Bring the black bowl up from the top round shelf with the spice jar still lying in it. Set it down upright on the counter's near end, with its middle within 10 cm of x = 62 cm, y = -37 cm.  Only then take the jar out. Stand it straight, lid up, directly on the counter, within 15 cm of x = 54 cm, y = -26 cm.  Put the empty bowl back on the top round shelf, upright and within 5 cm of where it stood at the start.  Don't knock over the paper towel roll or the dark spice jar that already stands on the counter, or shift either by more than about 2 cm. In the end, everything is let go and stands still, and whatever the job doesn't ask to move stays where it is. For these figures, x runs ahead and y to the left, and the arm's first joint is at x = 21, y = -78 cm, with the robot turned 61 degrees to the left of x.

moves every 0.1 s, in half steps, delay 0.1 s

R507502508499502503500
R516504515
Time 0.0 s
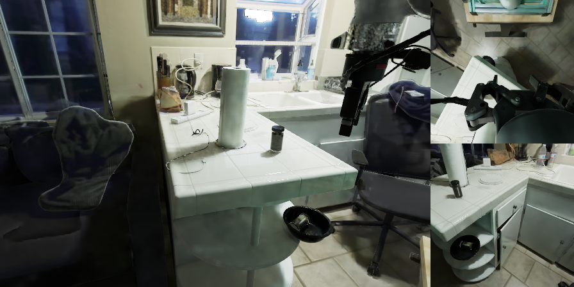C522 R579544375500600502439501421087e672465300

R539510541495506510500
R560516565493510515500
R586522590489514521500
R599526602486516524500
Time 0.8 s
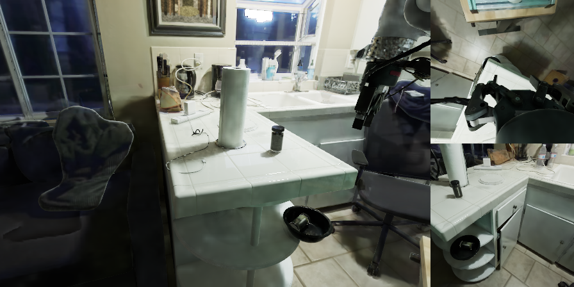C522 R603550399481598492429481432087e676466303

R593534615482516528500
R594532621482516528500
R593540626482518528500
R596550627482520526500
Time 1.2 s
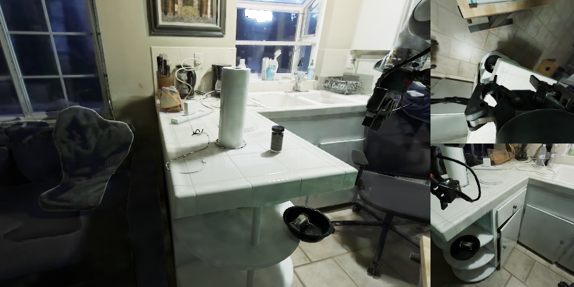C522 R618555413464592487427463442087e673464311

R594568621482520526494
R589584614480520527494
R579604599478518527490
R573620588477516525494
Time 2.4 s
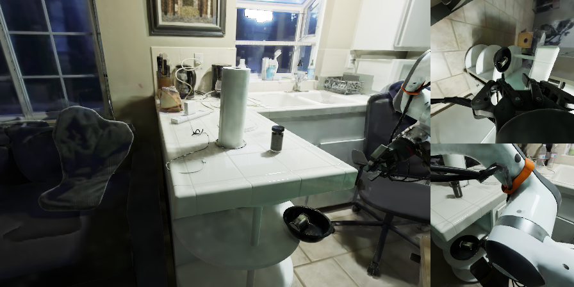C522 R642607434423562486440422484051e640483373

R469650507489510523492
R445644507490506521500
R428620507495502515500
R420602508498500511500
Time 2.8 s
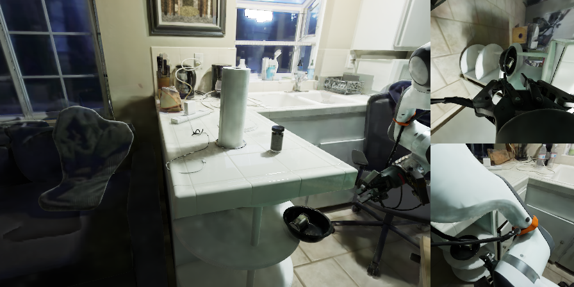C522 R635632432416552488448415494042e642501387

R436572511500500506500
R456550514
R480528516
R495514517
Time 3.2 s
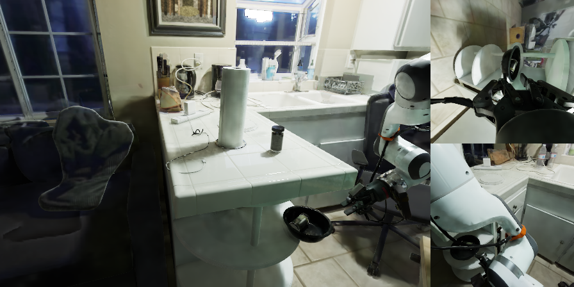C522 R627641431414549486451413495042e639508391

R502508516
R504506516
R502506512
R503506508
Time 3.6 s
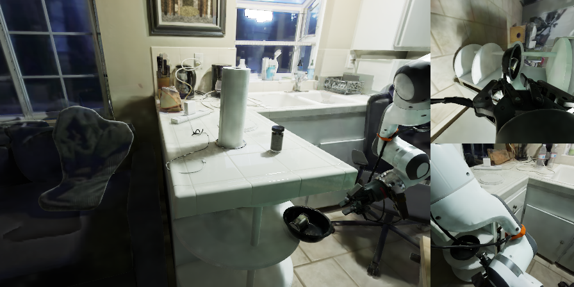C522 R626642432414550487450413494042e639508391

R501506504
hold
hold
hold
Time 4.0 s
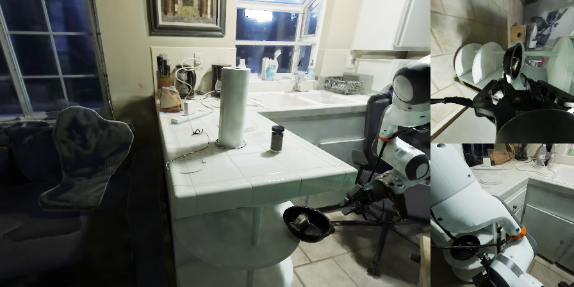C522 R627643433414550488450414494042e639509391

R497496499
R497496499
R497496499
R499496498
R500496500
R500496500
R500496500
R485504495
R473512491
R451526484
R435542475
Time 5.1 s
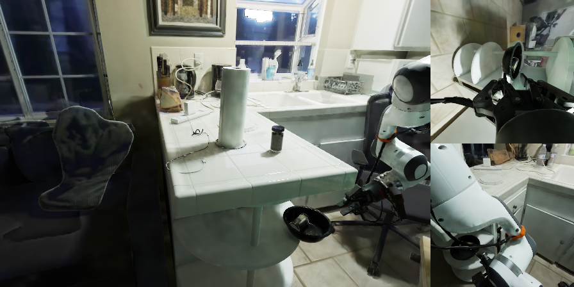C522 R624643433414549488451413494042e639510392

R448540474
R449544472
R452544475
R465536479
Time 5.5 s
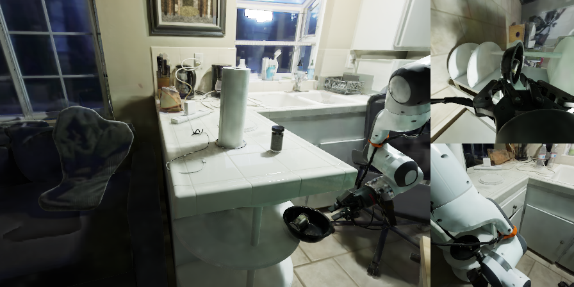C522 R615648431413548488453412494042e637511392

R474530482
R484524485
R492516490
R497514491
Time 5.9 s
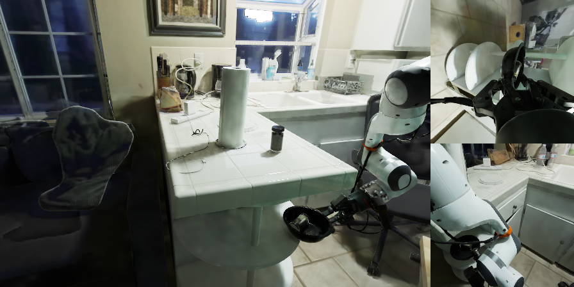C522 R610651429413548488453412494042e635513392

R501512491502500495460
R501512491502498495460
R501510491500498496461
R500510489500500496470
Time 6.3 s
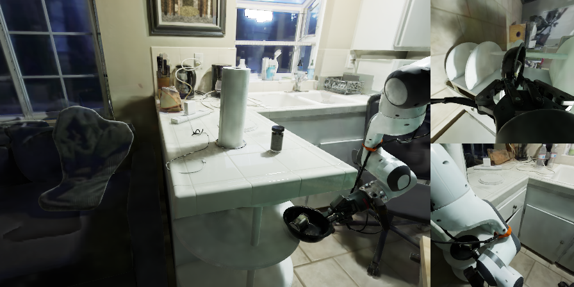C522 R610651429413548488452412493025e634513392

R501510491500500496479
R501506491499500496488
R500502496499498498491
R501500497499498498491
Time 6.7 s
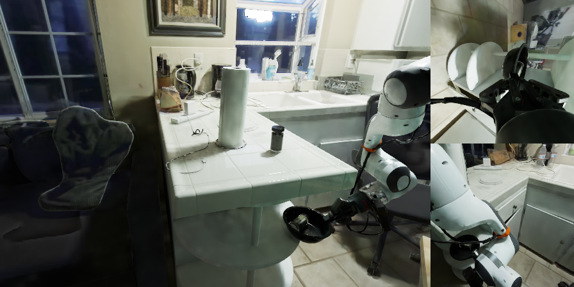C522 R610652428414549488451413493008e634513392

R502500499499500498492
hold
hold
hold
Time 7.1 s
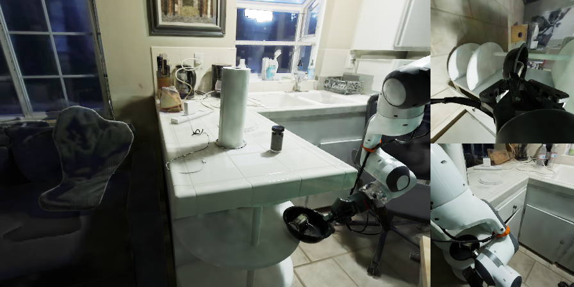C522 R610652428414550488450413493008e633513392

hold
R511488500
R520476503
R532464505
R541454506
R529454504
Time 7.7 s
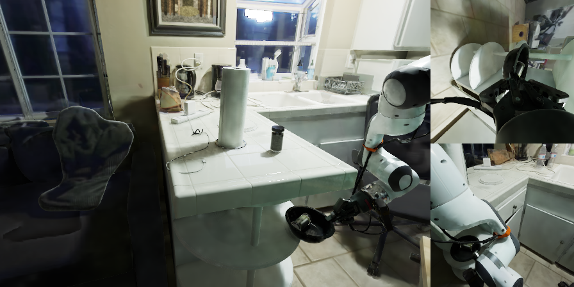C522 R613652429415552489449414493008e633512392

R515456501498498507492
R501460497496498508492
R494464496497498510492
R494466496497498510492
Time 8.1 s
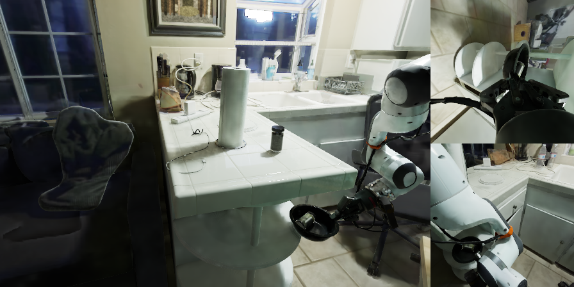C522 R617651430416553489447415492007e634511391

R494466496497498510492
R497470499496498508492
R498478501
R499486503
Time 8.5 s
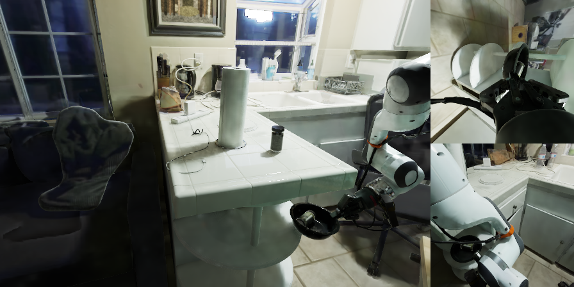C522 R617648429415551488450414493007e635510391

R496496501
R495502498
R495506498
R497506499
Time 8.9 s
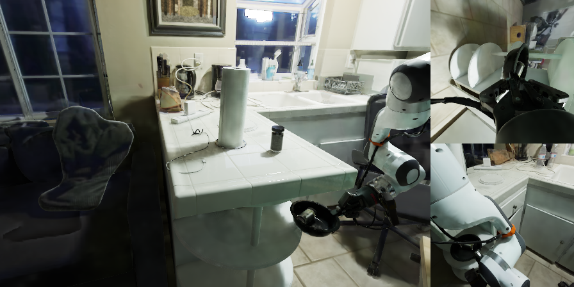C522 R616646429414549488451413493007e636509391

R500506500
R503506501
R503506501
R503506501
R503506501
R503506501
R524498506501502497492
R545490511500504496492
R568478522502508495492
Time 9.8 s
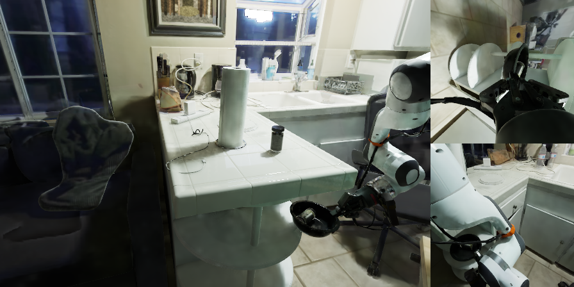C522 R617646429414549488451413494007e637509391

R583466534502510495492
R587454540502510495492
R564456534501508497492
R551450541500508500492
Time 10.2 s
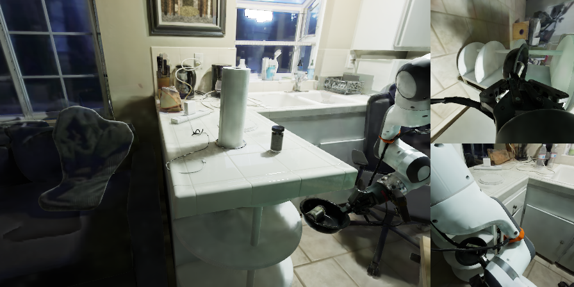C522 R629644433415553492447415495007e641507391

R543446548500508500492
R547442557500510500492
R536450546501506502492
R537438567501510502492
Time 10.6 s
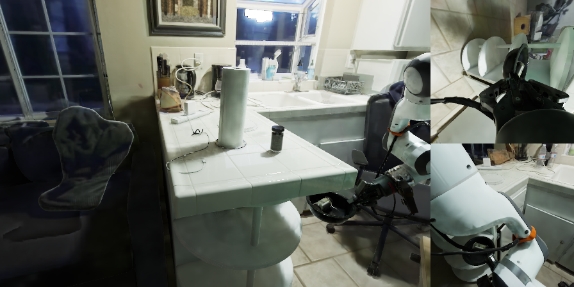C522 R637638439416555497446416498007e644505390

R539426588499514503492
R539412611499516503492
R537402625501518502492
R531388621501516502492
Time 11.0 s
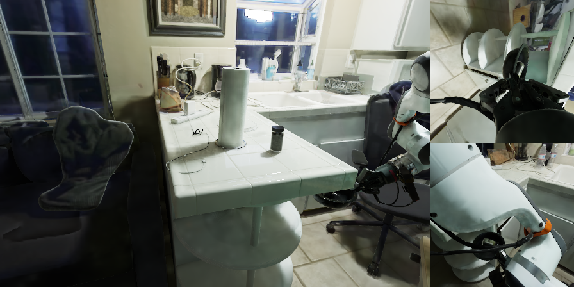C522 R643630452417555503445417502007e648503389

R526380612501514502492
R517366592501508502492
R510354573
R502344551
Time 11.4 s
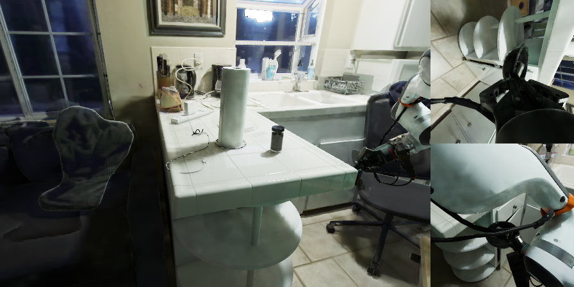C522 R648613468418556510445417506007e650498386

R495336534499496503492
R491334522499494503492
R489332517499492503492
R479334508499492503492
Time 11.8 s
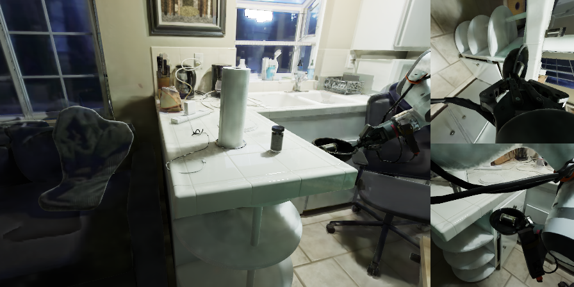C522 R649590474417556509445417506007e652490381

R472338500499490503492
R448358470501488502492
R426380444501484502492
R415422425499484503492
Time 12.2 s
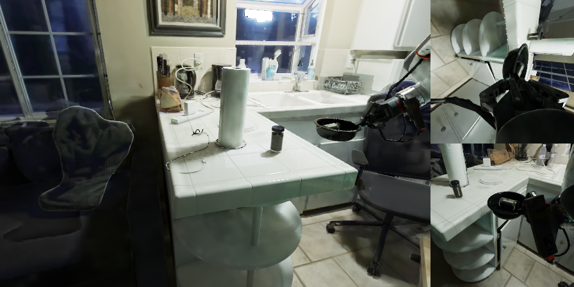C522 R645566473417556505444417503007e652481372

R413456413499486503492
R418480409499488503492
R441492432501494502492
R442496436503496501492
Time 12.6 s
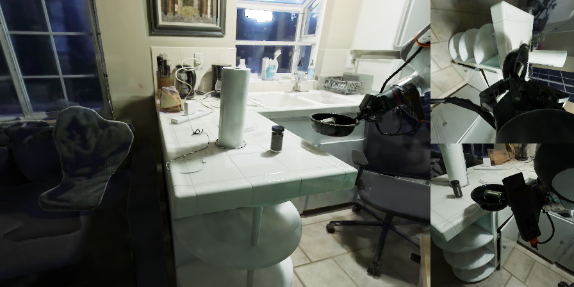C522 R633561462417555497445417500007e650474363

R442496434505494502492
R434498426505492502492
R444496440505494502492
R440496437507494502492
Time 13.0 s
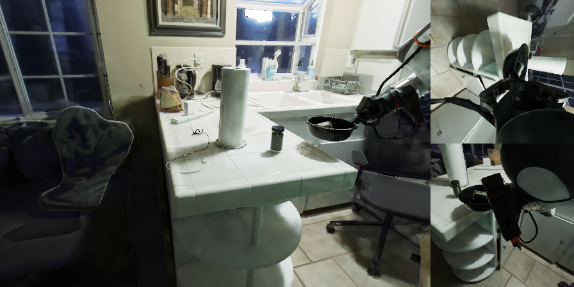C522 R627562454417555494445417500007e649471357

R437496434507492502492
R430498426507490502492
R441496439508492504492
R440496437508492504492
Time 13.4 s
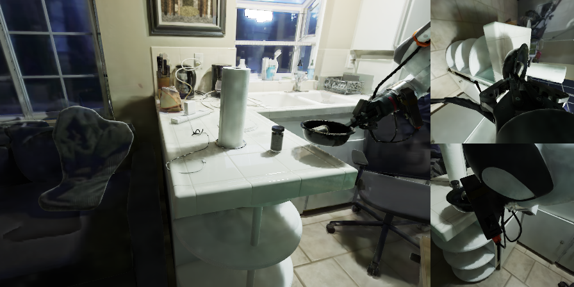C522 R619563445417555491444417498007e649467350

R439496433508492504492
R434498426507490502492
R444496440507492502492
R444504442507492502492
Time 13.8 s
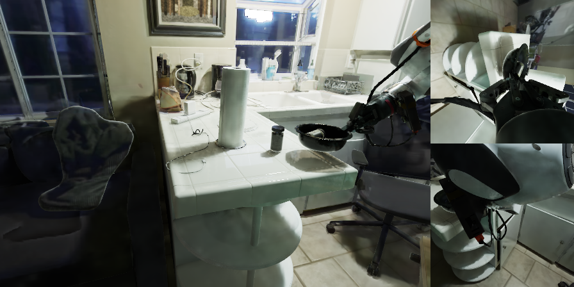C522 R610564435418555487445417495007e650464343

R448510447505494502492
R452514450505494502492
R458514456505494502492
R468518471507496502492
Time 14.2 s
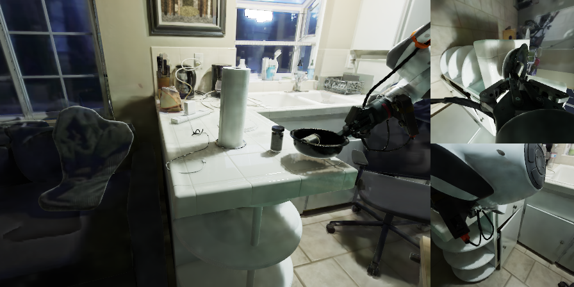C522 R605566429418555485445417494007e651463339

R477520483507498502492
R482520492508500504492
R484518497506500504492
R484516502506502504492
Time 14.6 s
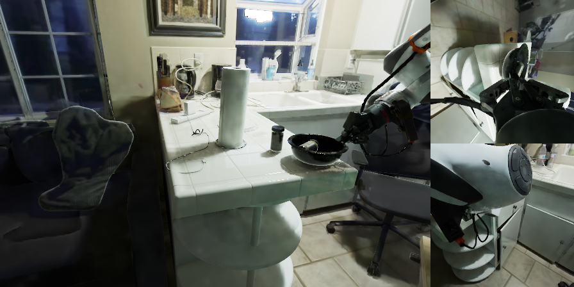C522 R603570425419556484444417492007e651463338

R481516507506502504492
R480518509506502504492
R480520509504502505492
R483516511504500505492
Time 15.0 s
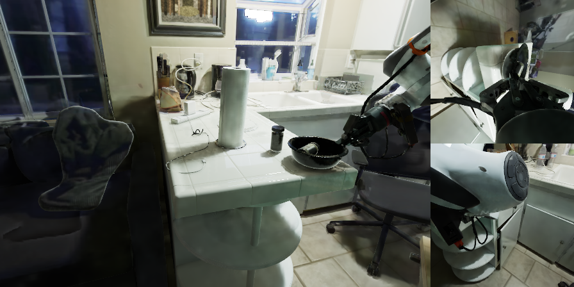C522 R603571424419556484444417492007e651463338

R483512511504500505492
R483508513506500504492
R483506513506502504492
R483506513504502505493
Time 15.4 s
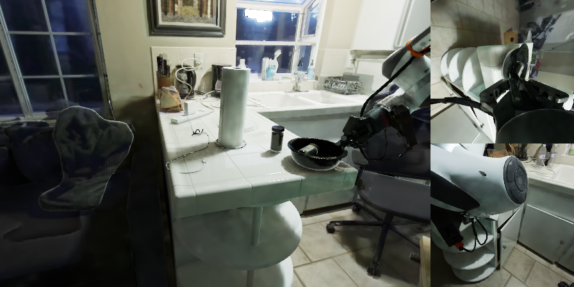C522 R603572424419556484444417492007e650463339

R483506511504502505493
R486506509
R491504505
R498502505
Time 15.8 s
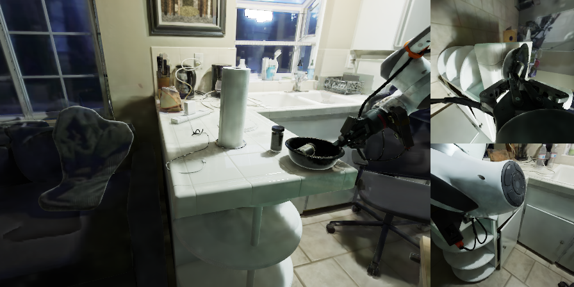C522 R601573425418555485446416491007e650463340

R501502504
R503502503
R503502503
R503502503
R503502503
R503502503
R503502503
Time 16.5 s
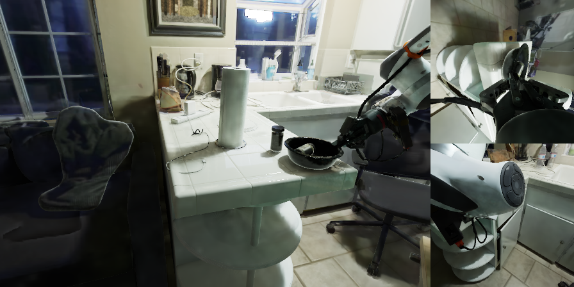C522 R601573425417554485446416491007e650463340

R503502501
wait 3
R503502501500500500535
R502502499500500500535
R502502499500500500533
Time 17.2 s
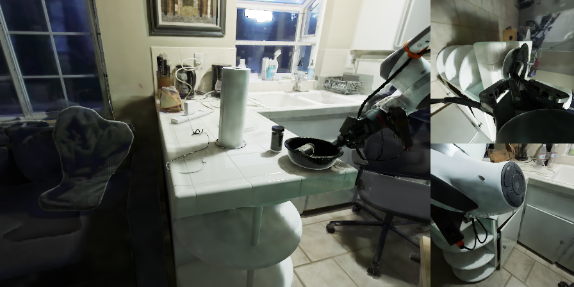C522 R601573426417555486446416491017e650463340

R499500498500498500524
R497496497500498500515
R497494497500500500507
R497494497
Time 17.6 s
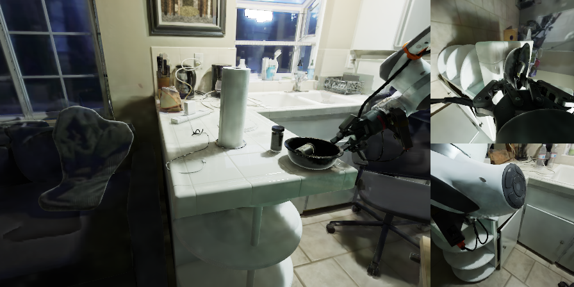C522 R601574426418555486446416490042e649464341

R497494497
R497494497
R499494496
R499496496
R499496496
R499496496
R506494498
R515494499
R535488502
R557484505
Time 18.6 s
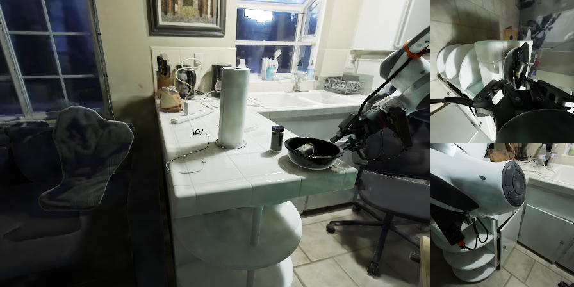C522 R601573427417555486446416490041e650463340

R562444505
R554404502496500500500
R523398498486508492506
R494408496477516483506
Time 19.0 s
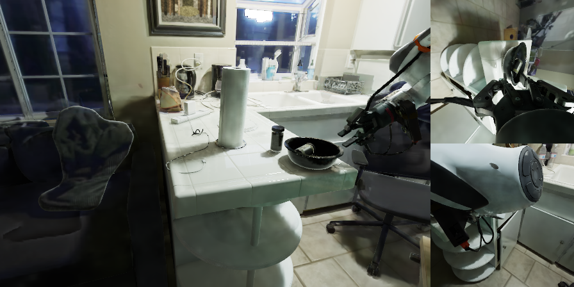C522 R608566428418556488445417491042e652463337

R474440488470522477509
R462470490468526471500
R459494492467528469507
R459506492467528469500
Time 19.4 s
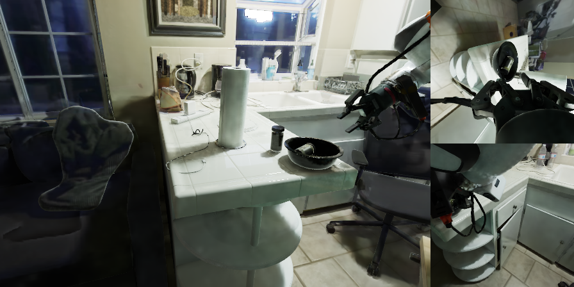C522 R603554429423563489436424512053e656461328

R463514492467530469500
R466514493467530467500
R468516493467532467500
R468516495467532467500
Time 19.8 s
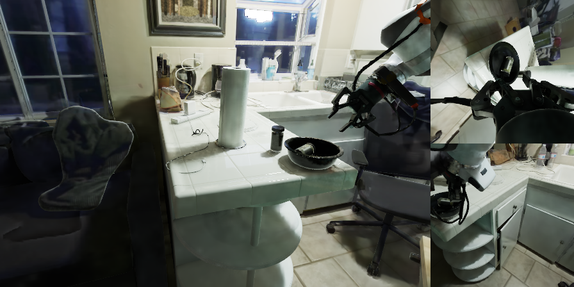C522 R596555428432572489429438534055e655461326

R468516499467532469500
R467516502467530469500
R465518504469530467500
R467524508469530467500
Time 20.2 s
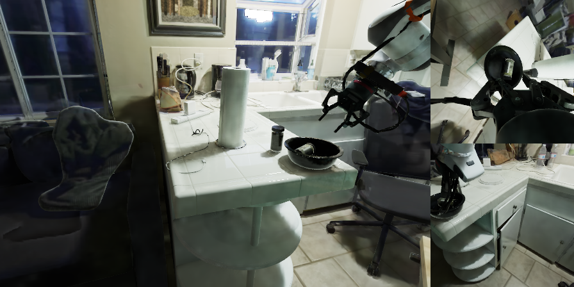C522 R590556426440579487429455554055e653461326

R468528512469528469500
R471530515473526472500
R480528516477518477500
R488526515482514481500
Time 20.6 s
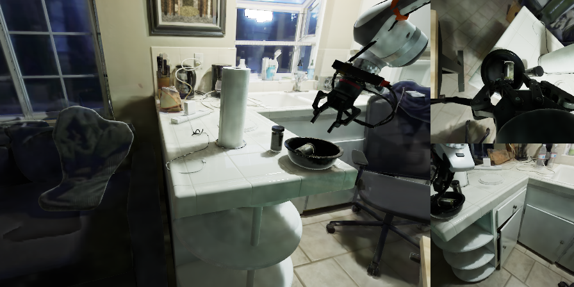C522 R585557426447583484432470567055e650461328

R496520512487508488500
R503516509490502491500
R507512506493500494500
R506512504493498494500
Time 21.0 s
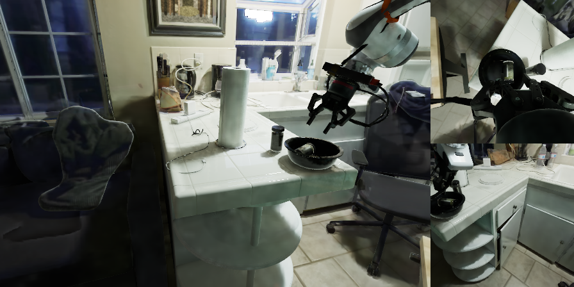C522 R584559427450585483435476572055e648461331

R507510502493498494500
R505510502494498496500
R503508503
R503504503
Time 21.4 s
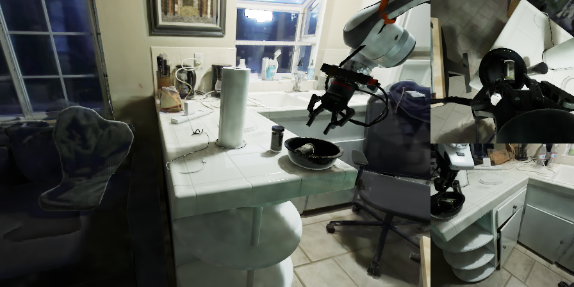C522 R584560428452586481434479572055e647461332

R504500500
R504498500
R504496499
hold
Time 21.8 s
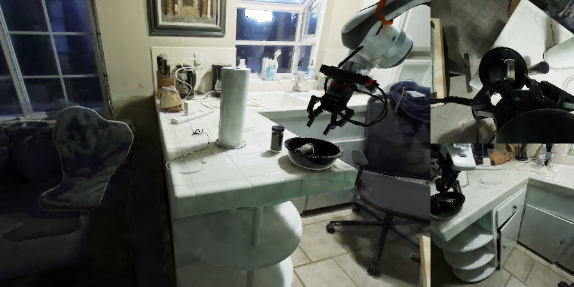C522 R584560428453586480434480572055e647462333

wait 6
R493512494
R486528490503498501500
R473554484
R459576481503496501500
R457574488
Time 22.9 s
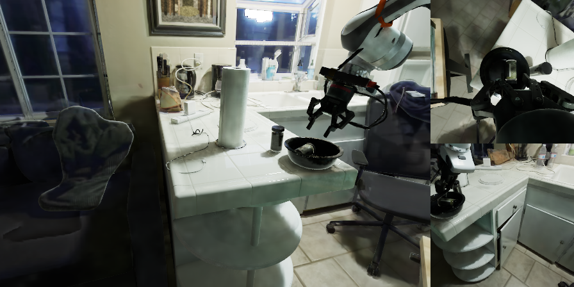C522 R584563426453586479433481572055e646462334

R457580492
R460582500503498503500
R465578504
R469572509
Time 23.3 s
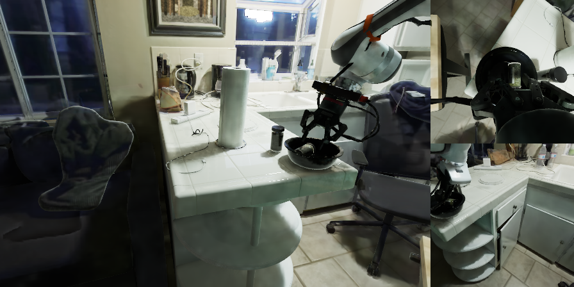C522 R579573424454586478431482570055e643463337

R474560512506502504500
R478548510506502504500
R482534509505502502500
R486522507
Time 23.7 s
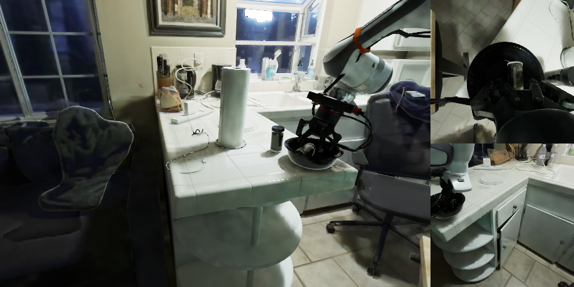C522 R577580424454586477431482570055e640464340

R486516507503502503500
R488514509504502505500
R488514509504502505460
R488514509505502502460
